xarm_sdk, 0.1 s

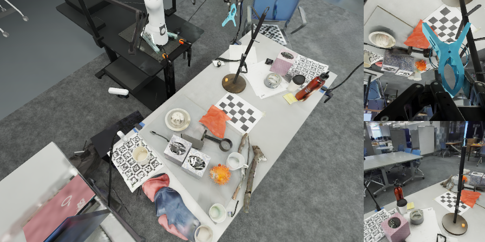R 483 118 452, 45 -51 -73, 75 66 1, 32. Camera 896 -793 1028, -29 35 -89, 76 64 0
arm.set_servo_cartesian([483.0, 118.3, 452.0, 179.4, 43.0, 130.6])
arm.set_gripper_position(310)

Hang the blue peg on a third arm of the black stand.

arm.set_servo_cartesian([514.2, 135.1, 449.1, 177.2, 43.1, 129.2])
arm.set_gripper_position(2)
